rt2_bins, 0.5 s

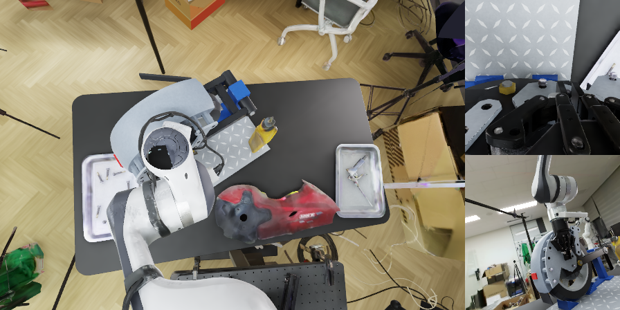R 550 222 223, 4 10 -99, -44 90 7, 13. Camera 461 135 904, 15 -15 -98, -13 -98 13

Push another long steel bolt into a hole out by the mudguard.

0 128 129 128 128 128 128 255
